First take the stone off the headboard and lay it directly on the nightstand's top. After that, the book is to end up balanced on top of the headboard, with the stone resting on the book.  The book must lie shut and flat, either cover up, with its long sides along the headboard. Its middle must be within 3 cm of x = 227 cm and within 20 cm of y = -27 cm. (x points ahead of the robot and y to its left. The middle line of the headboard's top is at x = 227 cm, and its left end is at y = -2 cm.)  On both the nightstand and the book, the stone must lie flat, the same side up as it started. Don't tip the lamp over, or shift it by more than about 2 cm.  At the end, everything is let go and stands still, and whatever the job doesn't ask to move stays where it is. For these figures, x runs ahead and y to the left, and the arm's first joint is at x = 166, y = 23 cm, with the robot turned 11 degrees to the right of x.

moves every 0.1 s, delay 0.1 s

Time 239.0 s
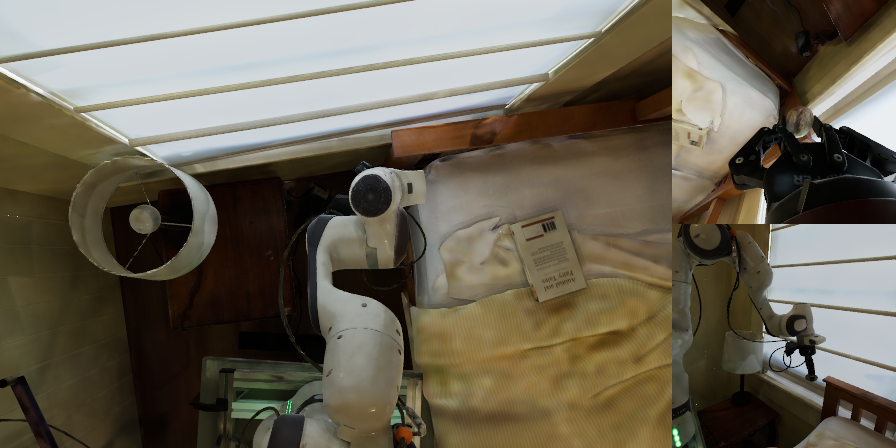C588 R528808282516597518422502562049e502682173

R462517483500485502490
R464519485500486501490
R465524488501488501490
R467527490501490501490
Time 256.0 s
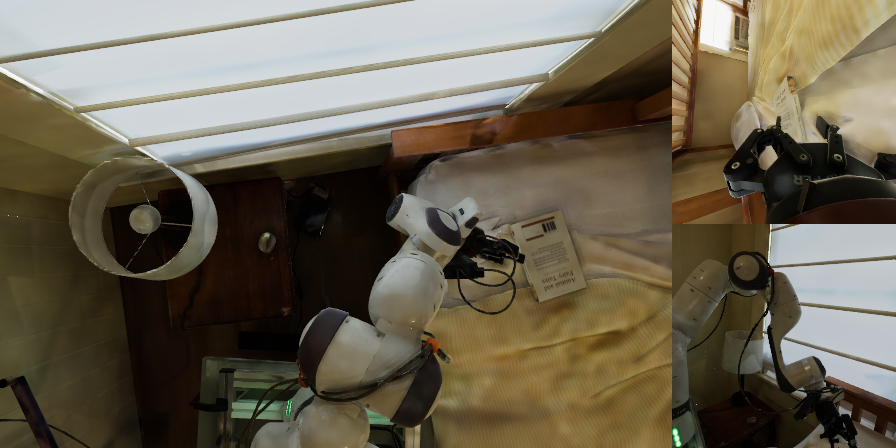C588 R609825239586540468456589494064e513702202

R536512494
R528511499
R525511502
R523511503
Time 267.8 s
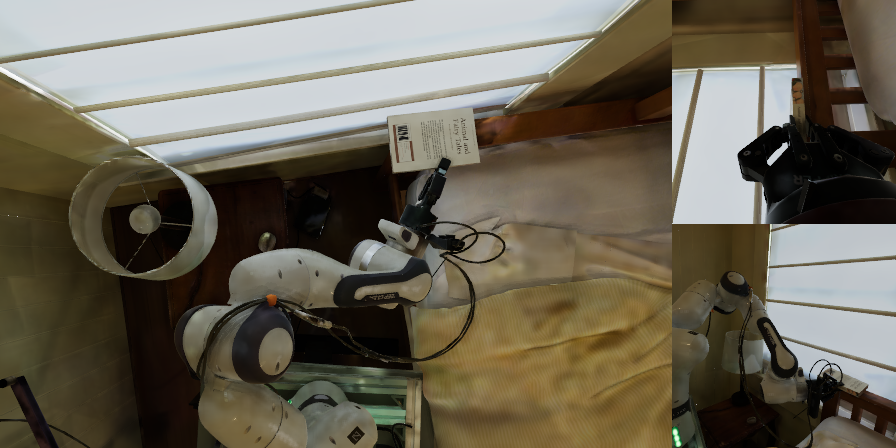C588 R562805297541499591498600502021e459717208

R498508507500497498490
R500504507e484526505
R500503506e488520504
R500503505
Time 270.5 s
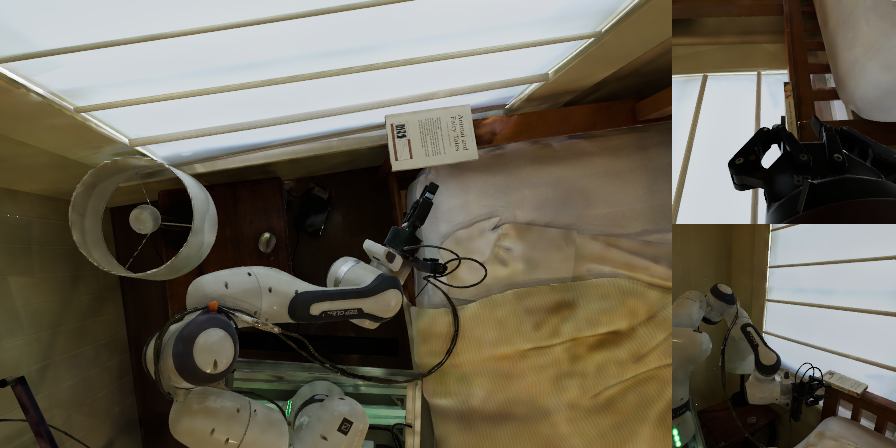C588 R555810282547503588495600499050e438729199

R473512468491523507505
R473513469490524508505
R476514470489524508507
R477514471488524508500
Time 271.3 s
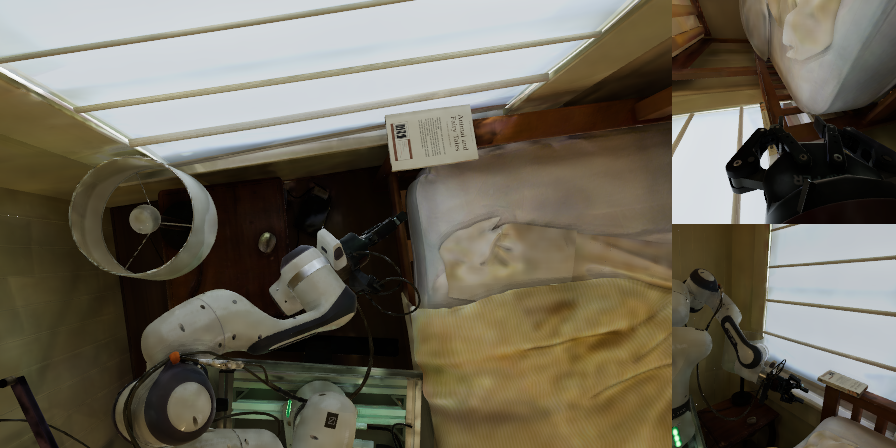C588 R538821265580527554474596490058e433716181

R480520480490514510500
R480523480491512511500
R478527479492511512500
R477532477491511513500
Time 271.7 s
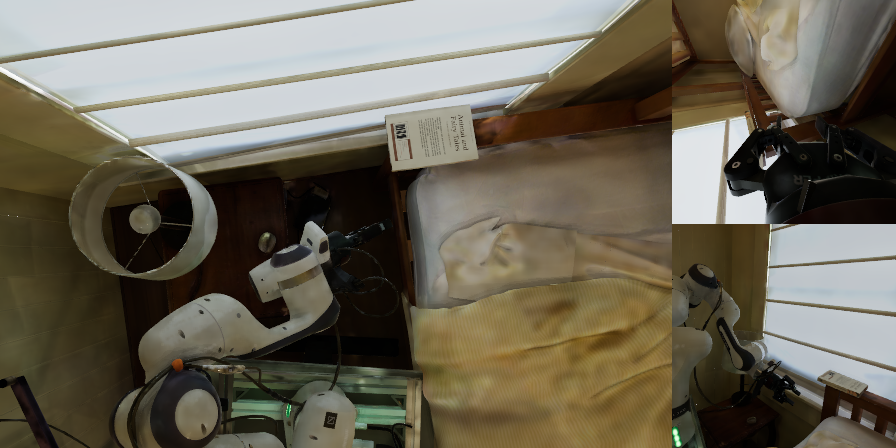C588 R529828261582540541462592488063e435712180

R476534476491511514507
R476534477491511515507
R475534479492511515506
R484522485493508511500
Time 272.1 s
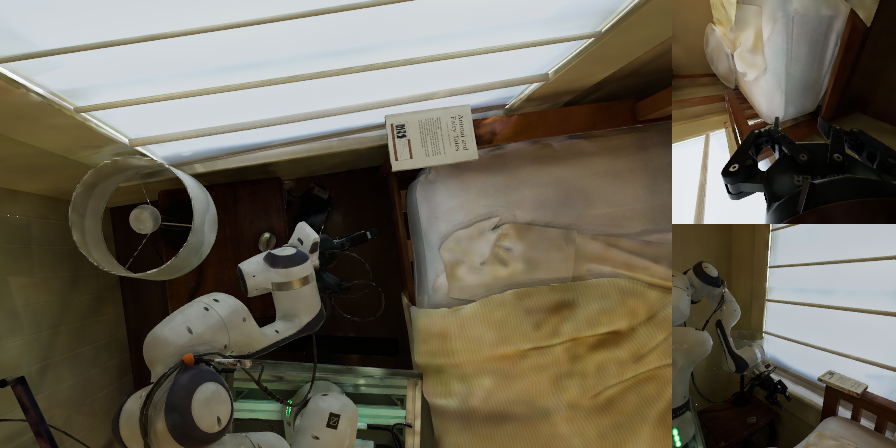C588 R519840254579555529446584488070e440708182

R484522485493508511500e530484516
R481524484493509512500
R476529482492510514500
R484520486493507510500
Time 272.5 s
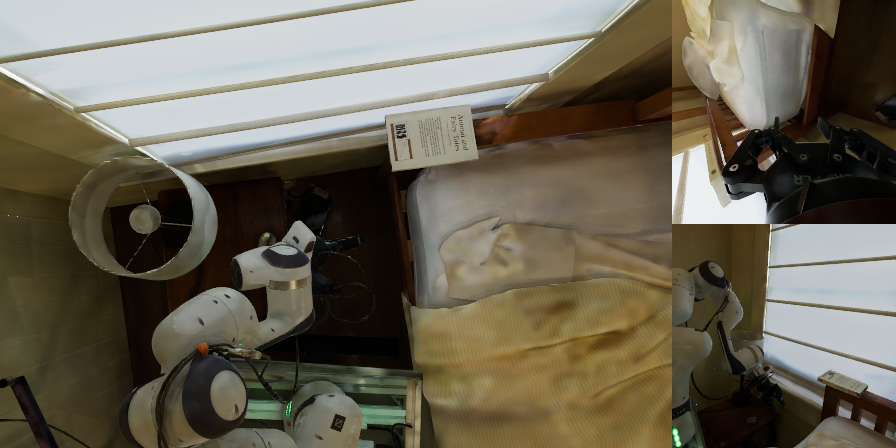C588 R513847251574563522437577490070e444706186

R482520487494507511506
R479522487495507512506
R473526485495508514505
R470527487496507516500
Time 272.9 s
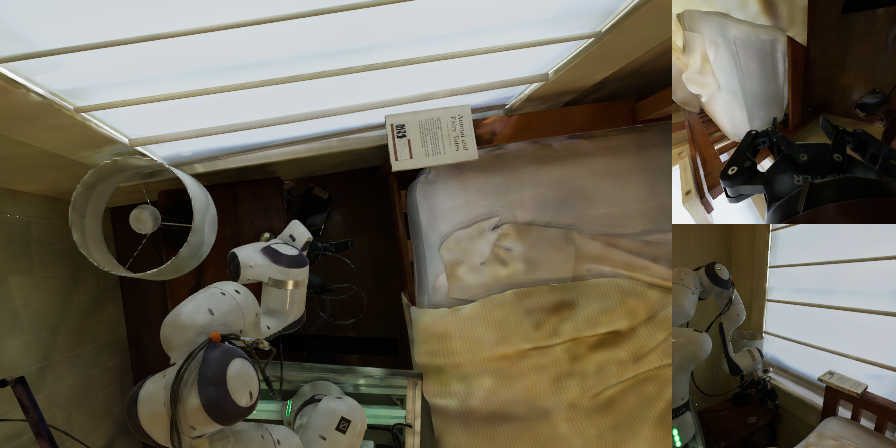C588 R505855249567573515427568493076e448706189

R468527489497507516500
R468526490497506516500
R467525491498506516500
R467526492498506516500
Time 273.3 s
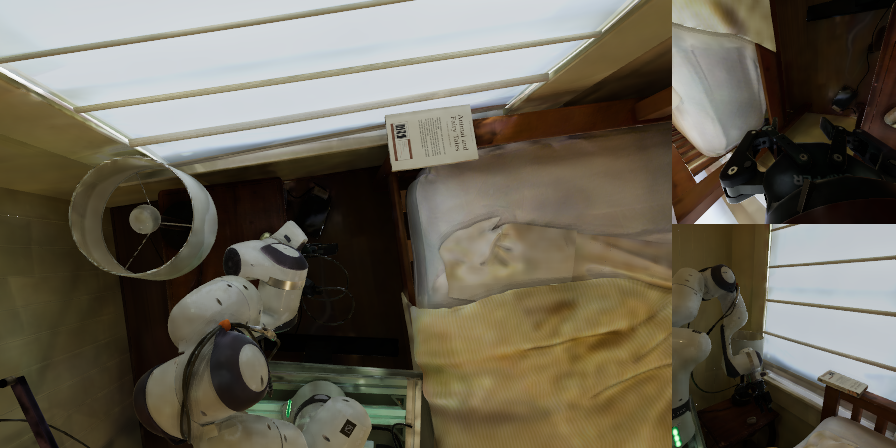C588 R491865247552585511415553500076e451707194

R467527492499506516500
R468528493499506516500
R468530493500506516500
R468532493500506515500
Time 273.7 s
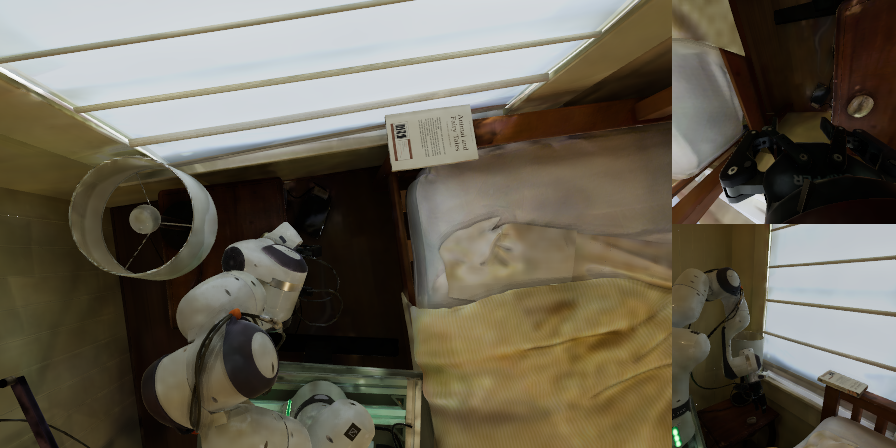C588 R478872246536593510407535505076e453709198

R468532494501506514500
R466532495501506513500
R465532497502506513500
R477525497501505508500
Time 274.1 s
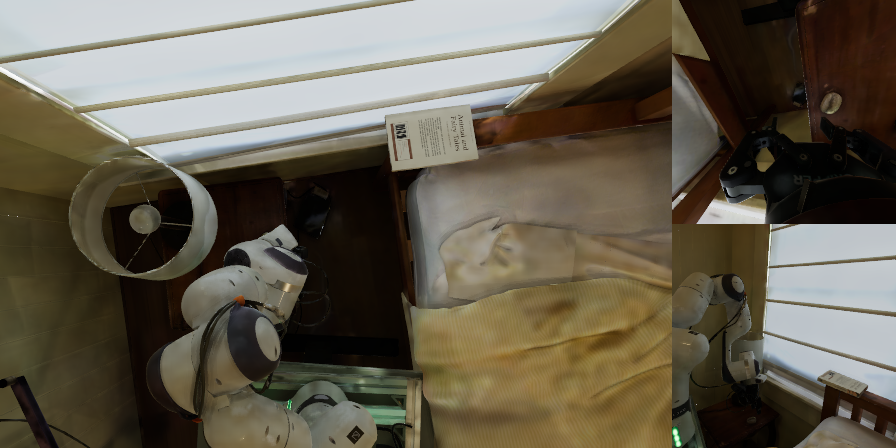C588 R467878246522597511403521510076e453714202

R479524498501505507500
R480522498501504507500
R479521499502504507500
R482520498502503506500
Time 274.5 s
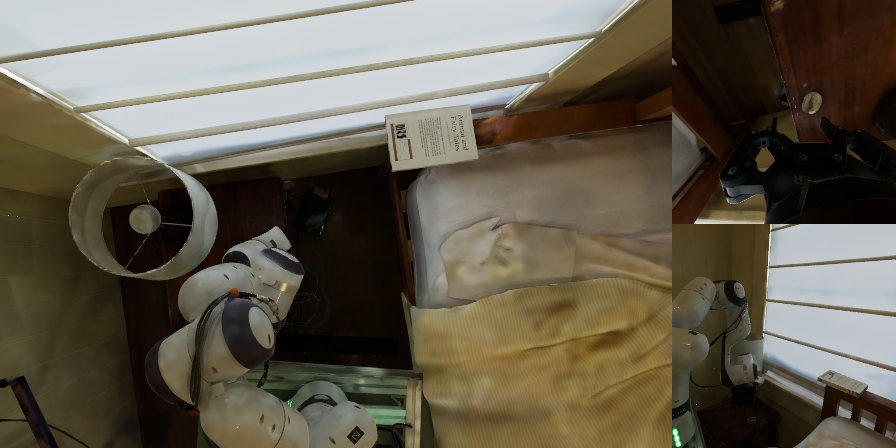C588 R457883247512598514402510515076e451719204

R489517497501503504500
R492516496500502502500
R494514495500502501500
R495512495500502501500
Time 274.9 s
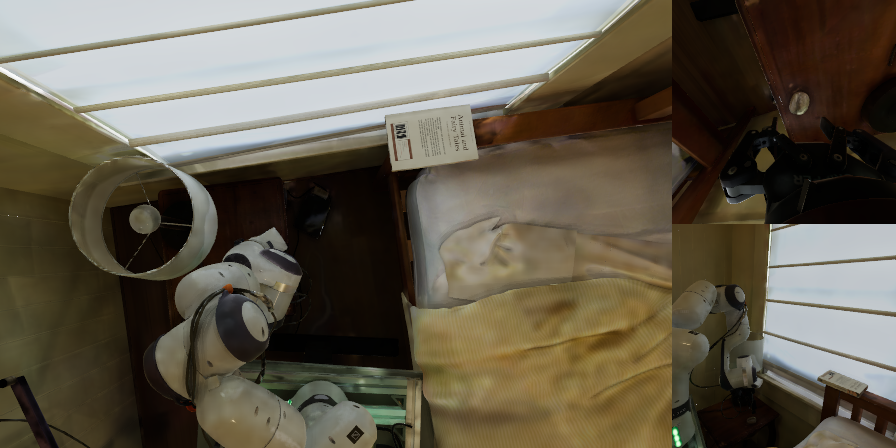C588 R452886248506598516402503518076e448723205

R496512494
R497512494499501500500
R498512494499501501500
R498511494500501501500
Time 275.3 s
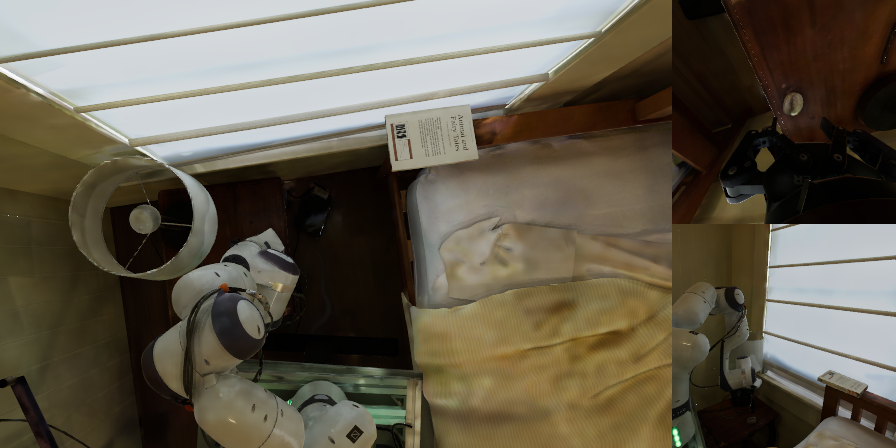C588 R448887249504598518402500519076e446725205

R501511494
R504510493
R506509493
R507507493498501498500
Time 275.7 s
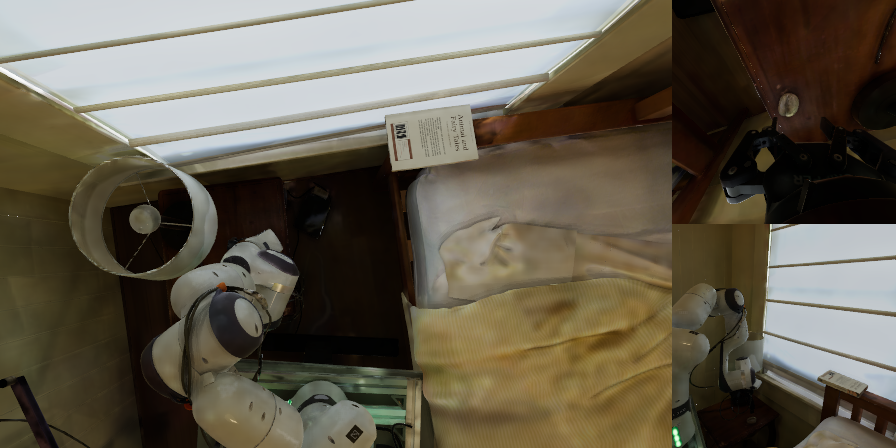C588 R446888249501598519402498519076e445727205

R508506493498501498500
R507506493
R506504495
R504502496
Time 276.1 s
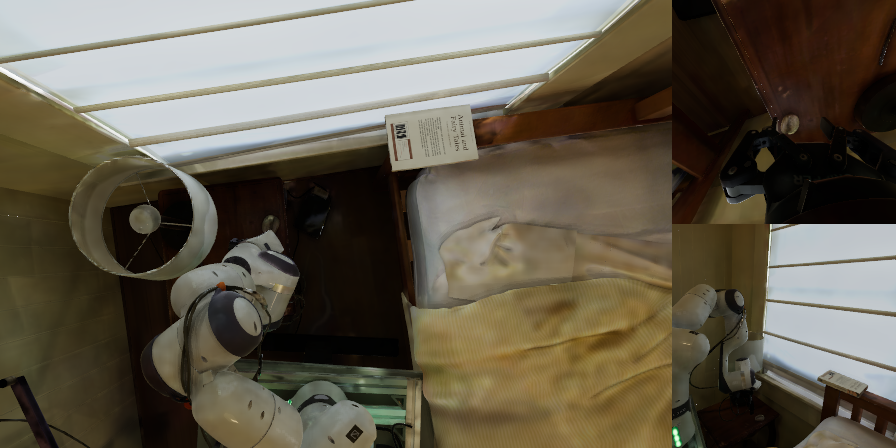C588 R447890248502598518402498520076e445728205

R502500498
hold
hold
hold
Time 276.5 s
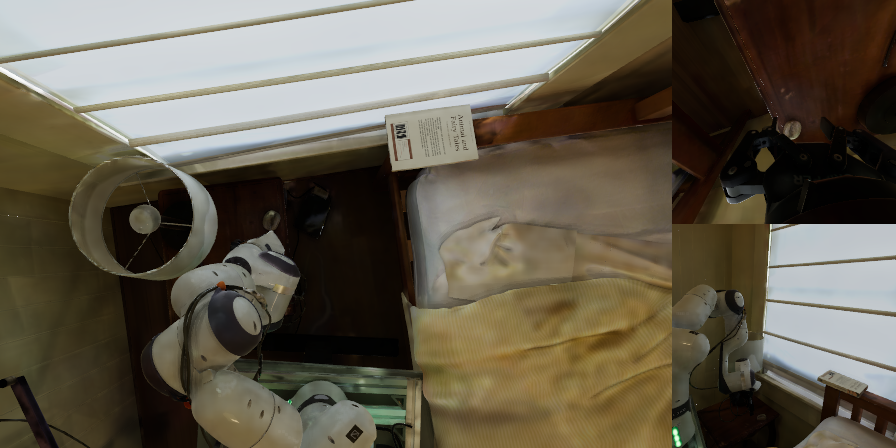C588 R448890247503598517402499520076e445729205

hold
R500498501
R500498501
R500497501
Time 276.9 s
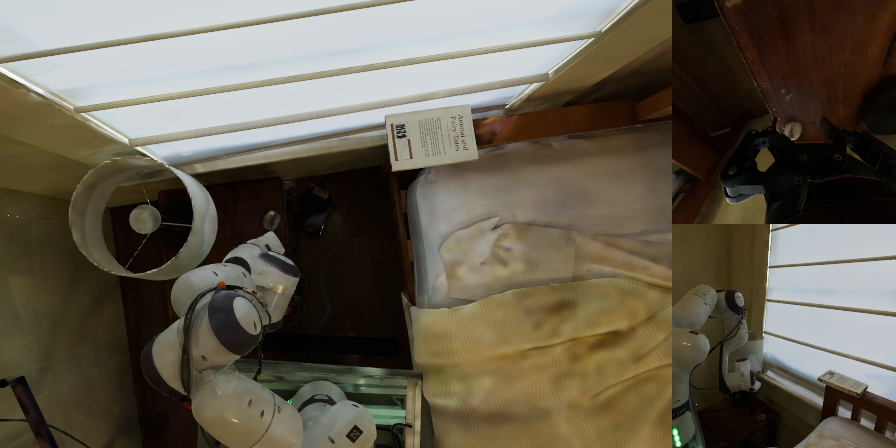C588 R448891247503599517402500520076e445729205

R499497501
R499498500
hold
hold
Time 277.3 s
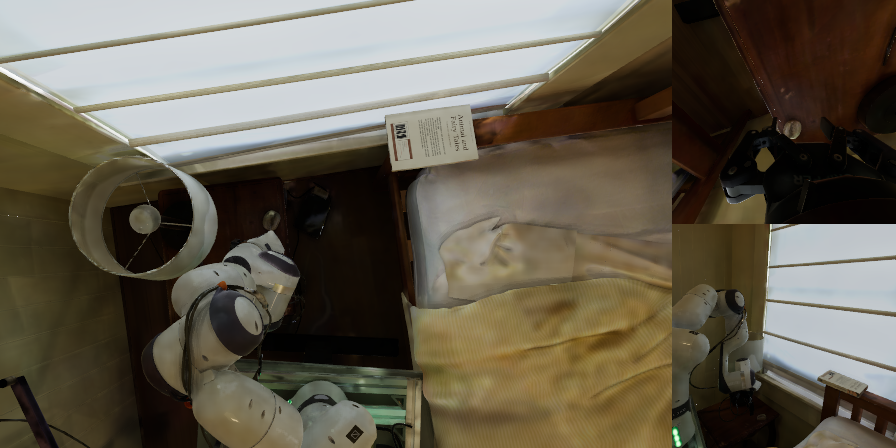C588 R448890248503598517402499521076e445728205

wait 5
R503503505500498499500
R504506511501497499500
R506511521502495499500
R507516530502493500500
R509523536502492499500
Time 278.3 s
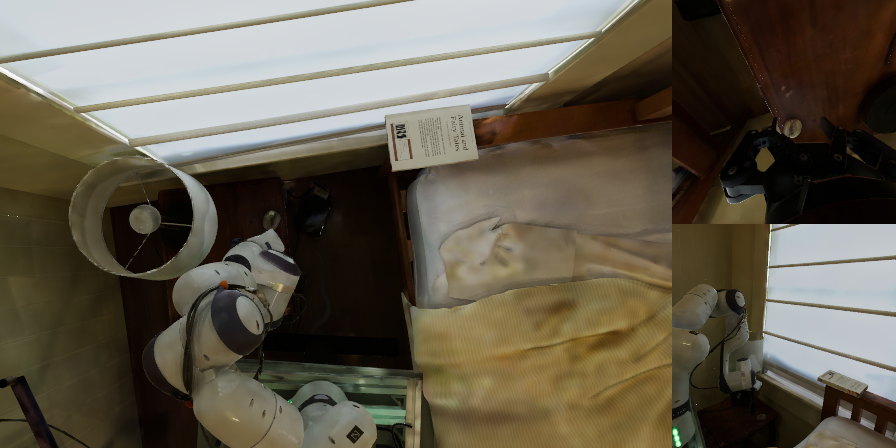C588 R449890249503598518402500519076e446729206

R510529538502492499500
R506527529502493500500
R503529524501494500500
R500530519501494500500
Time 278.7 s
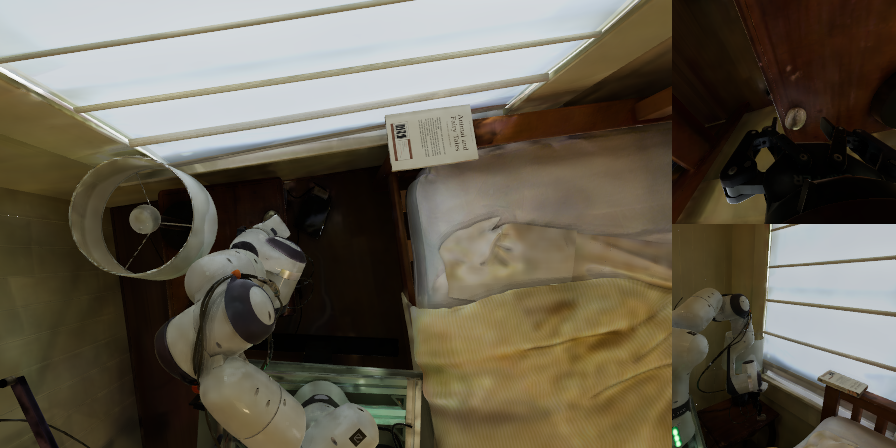C588 R452894259504598520401501514076e450733211

R498528516501495501500
R498527514501496501500
R498525512500496501500
R498523510500497501500
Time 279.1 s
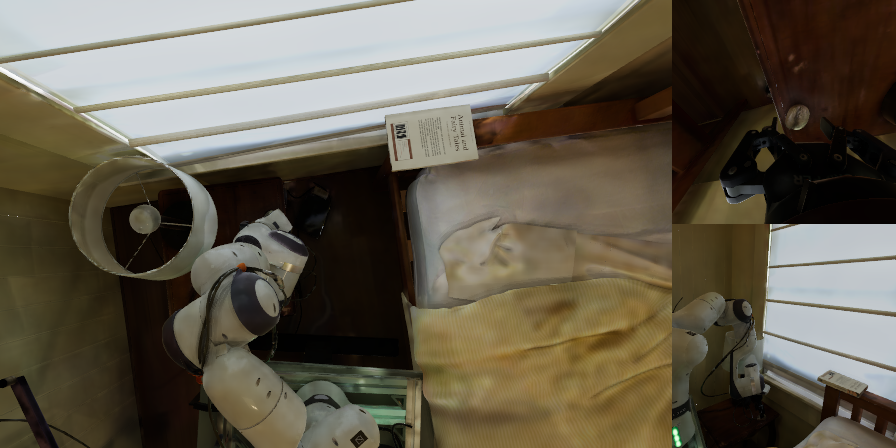C588 R452899263503598520401501512076e451739213

R498522509500497500500
R499518506
R498518505500497500500
R498518504
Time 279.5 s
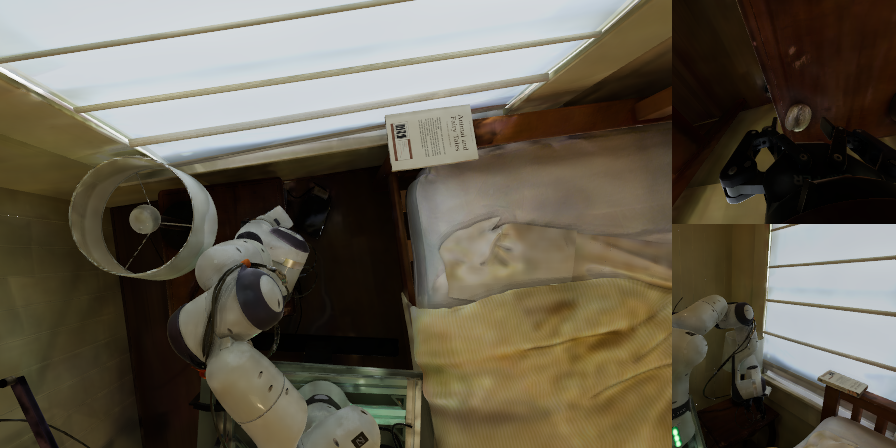C588 R453902265503598520401500512076e452742215

R498519505
R499517504
R499514503
R499512502
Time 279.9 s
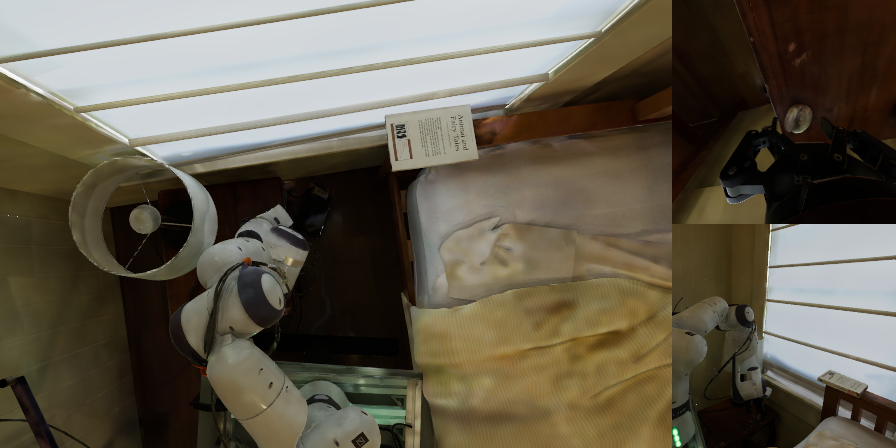C588 R452905266503598520401500512076e452744216

R499511501
R498510500
R499510500
R499509500
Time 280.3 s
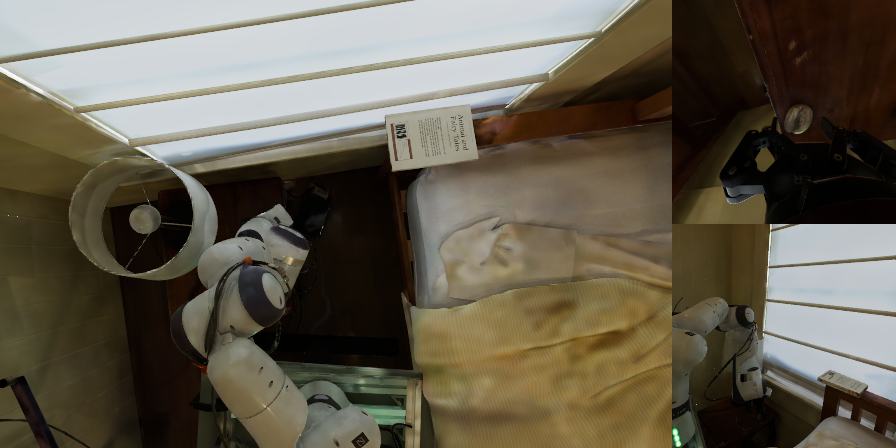C588 R452905266503598520401501511076e452745216

R499507501
R499504501
hold
hold
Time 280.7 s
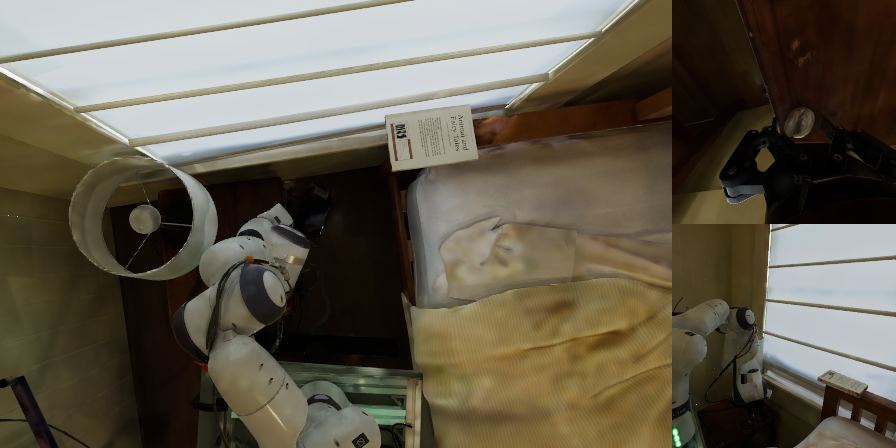C588 R452908266503598520400501509076e453747216

R499498500
R499497499
R499498499
R499498499
R499498499
R500498499
R500498498
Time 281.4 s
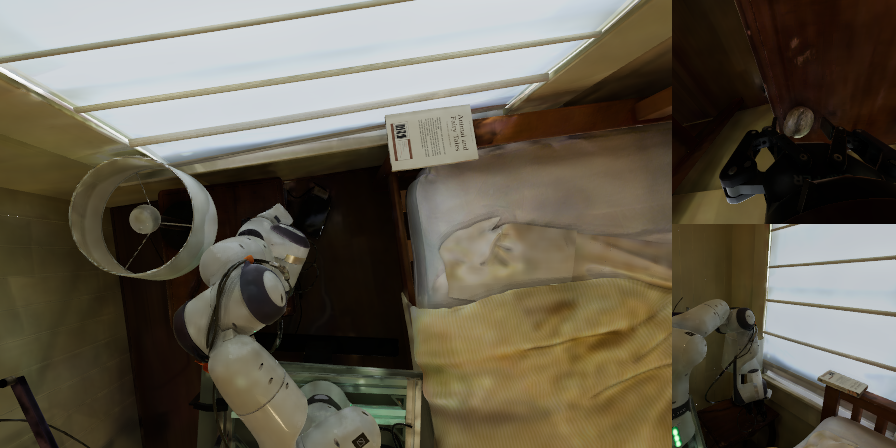C588 R452908266502598520400500509076e453748216

R501498498
R501498498
R501498498
R501498499
R501498499
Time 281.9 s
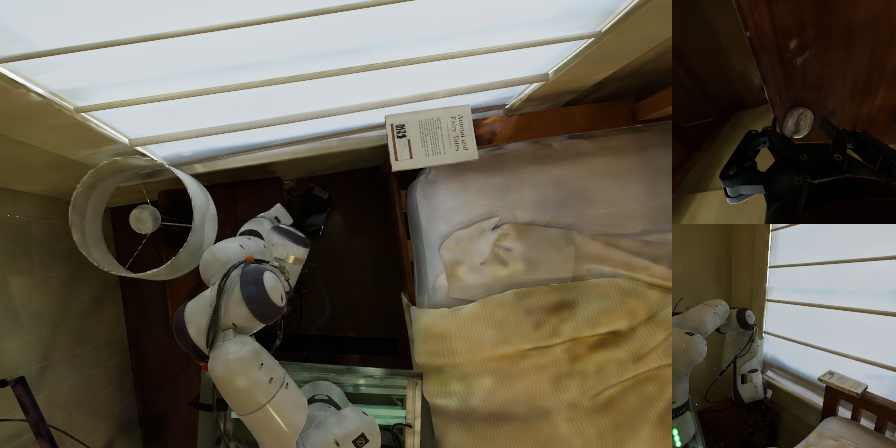C588 R452908266502598520400500509076e453748216

R501498500
R500498500
R500498500
R500498501
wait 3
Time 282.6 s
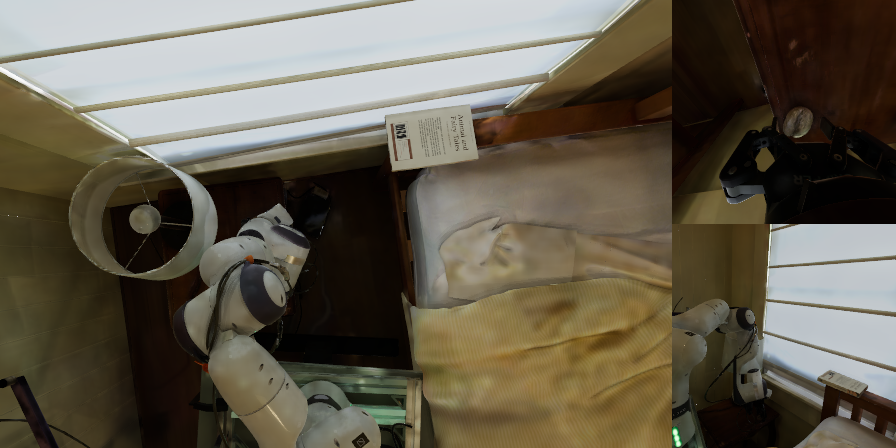C588 R452907266502598520400500509076e453747216

hold
hold
R501500500500500500460
R501500500500500500460
R501500500500500500460
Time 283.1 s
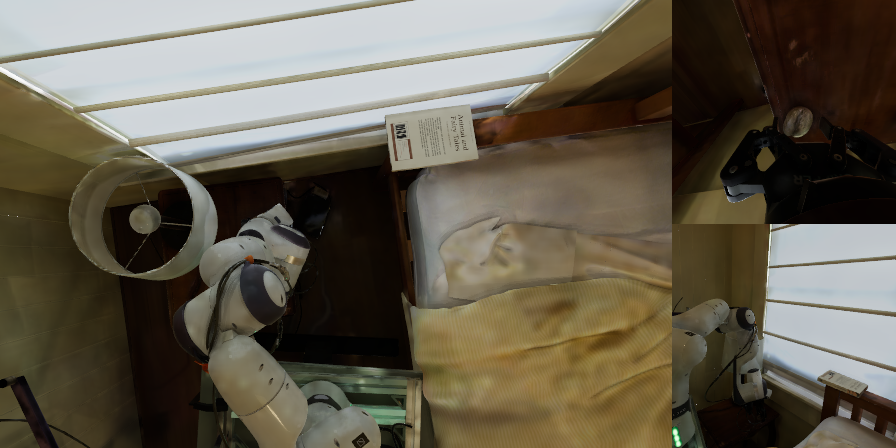C588 R452907266502598520400500509069e453747216

R501500500500500500460
R500500500500500500460
R500500500500500500460
R500500500500500500460
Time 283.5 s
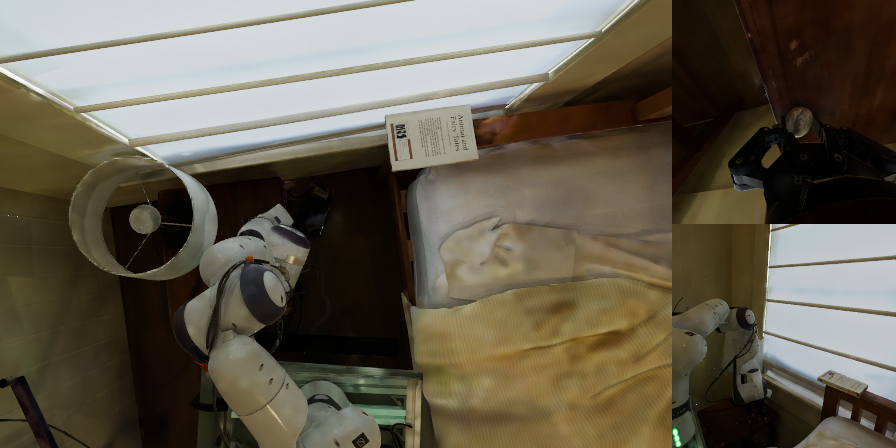C588 R452907266502598520400500509050e453747216

R500500500500500500460
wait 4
R502493500
R503486500
R509471500
R513458500
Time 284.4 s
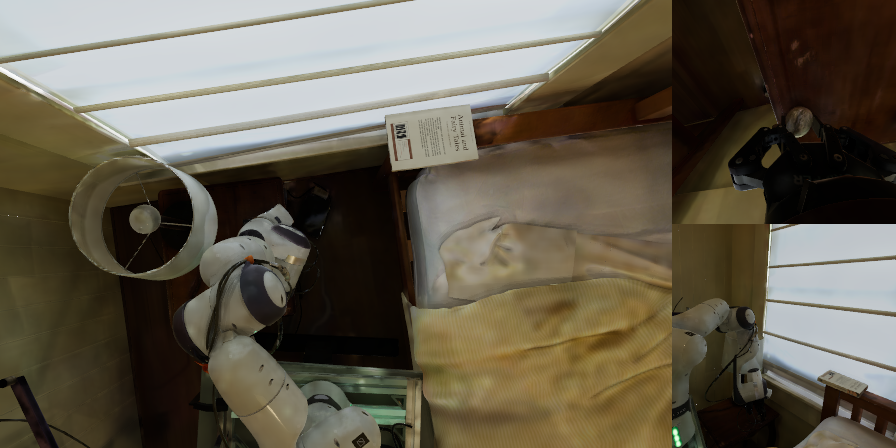C588 R453906266502598520400500509050e453745216

R522444501
R528434501
R534427502
R538424502499501500490
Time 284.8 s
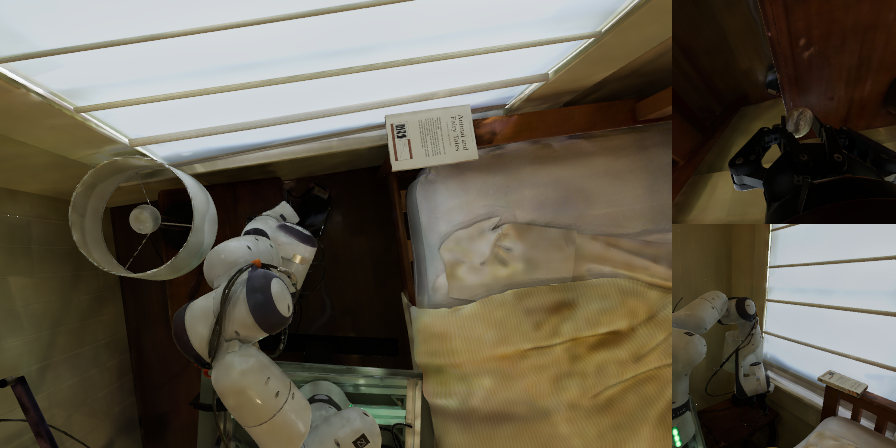C588 R458893267502598521400500509050e458733215

R540423503499501499490
R538423504
R536423504499501500490
R535423504
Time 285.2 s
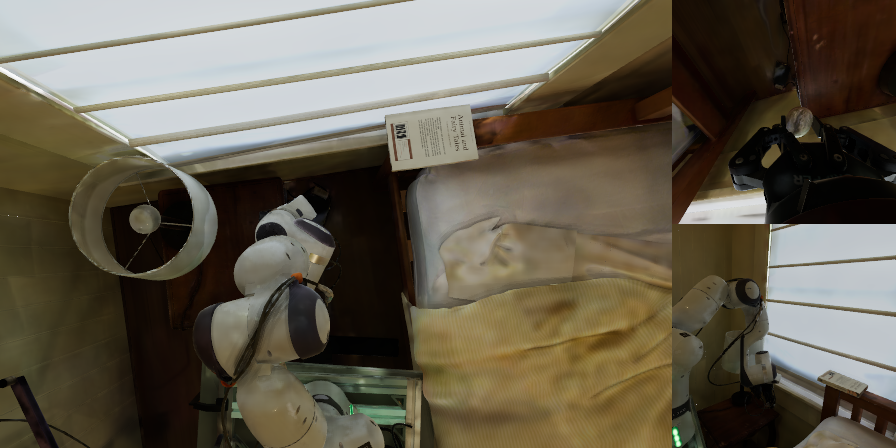C588 R470872270502598521401500512050e474714212

R537422505e566438451
R538422505500500499490e556444444
R538423504
R536425502
